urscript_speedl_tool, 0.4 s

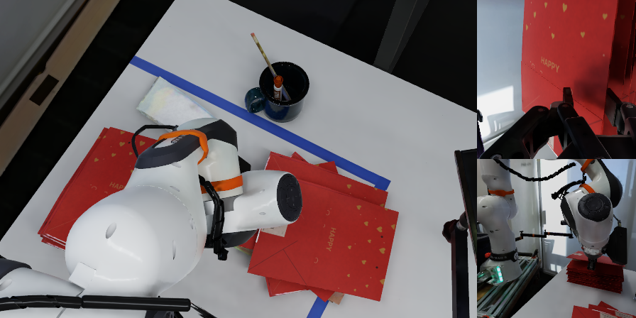R -156 1109 398, -67 71 22, 66 71 -25, 37. Camera 1251, 0 91 40, 100 0 0

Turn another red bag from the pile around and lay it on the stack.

speedl(in_tool([0.000, 0.005, -0.011, 0.01, -0.02, 0.00]), a=5)
rq_move(96)
